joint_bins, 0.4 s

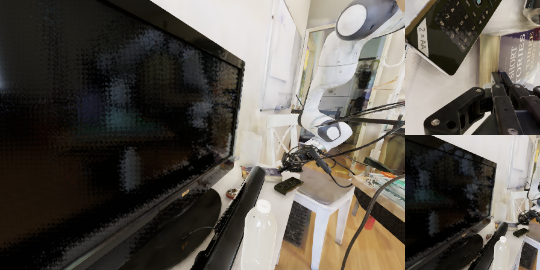R joints -51 52 -18 -117 103 124 -70, 449 291 43, -5 71 -70, -5 70 71, 6. Camera -347 527 403, 94 22 -24, 24 -97 3

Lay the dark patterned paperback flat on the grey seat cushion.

125 134 121 138 111 118 131 0
